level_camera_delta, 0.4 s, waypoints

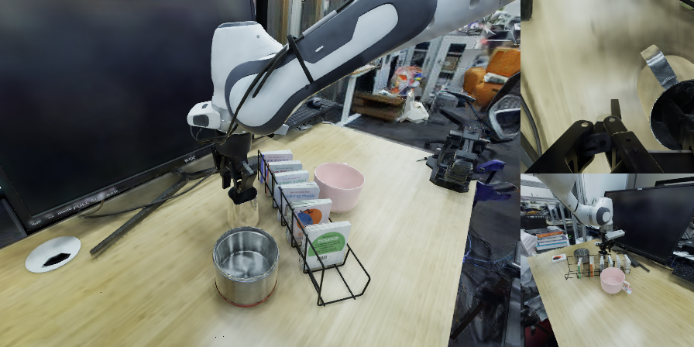R -56 359 486, -6 100 5, 65 8 -76, 44. Camera 432, 2 54 84, 100 -3 0

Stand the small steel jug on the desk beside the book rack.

R518408493500500498500
